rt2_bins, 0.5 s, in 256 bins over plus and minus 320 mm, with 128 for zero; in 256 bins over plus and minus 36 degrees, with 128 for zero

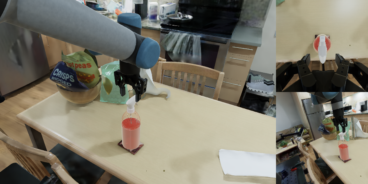R 560 1 280, -1 0 -100, -7 -100 0, 62. Camera 2 -348 719, 73 41 -54, 50 -87 1

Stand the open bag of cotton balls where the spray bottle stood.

0 129 128 128 128 128 127 70
